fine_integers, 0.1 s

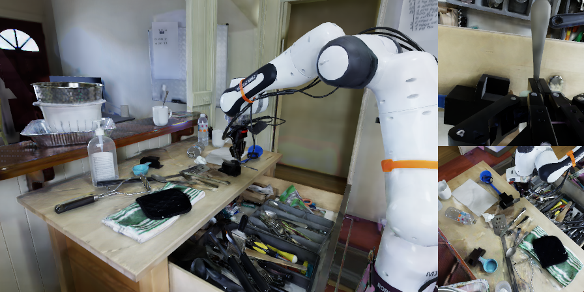R 608 -162 85, -1 -1 -100, -28 96 -1, 6. Camera 15 626 464, 64 -71 -30, -74 -67 2
60767,-16181,8516,4391,-30949,127,633

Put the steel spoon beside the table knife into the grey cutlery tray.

52720,-19090,8952,4018,-31128,-50,22
